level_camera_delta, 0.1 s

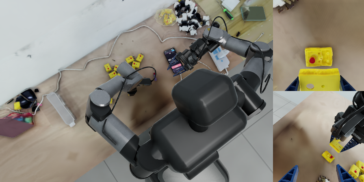R 198 1147 378, -73 31 -61, -68 -45 59, 48. L -38 1257 306, 0 100 1, 18 1 -98, 45. Camera 1336, 0 97 23, 100 0 0

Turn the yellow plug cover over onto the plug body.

R500500500 L499503500500500500490
